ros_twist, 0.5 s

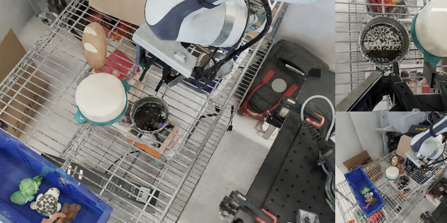R 658 22 74, 18 42 -89, 98 3 22, 42. Camera 378 373 866, 23 -35 -91, -83 -55 0

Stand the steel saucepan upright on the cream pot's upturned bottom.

twist: {linear: {x: -0.082, y: 0.036, z: 0.011}, angular: {x: -0.57, y: -0.04, z: 0.55}}
gripper: {position: 0.042}
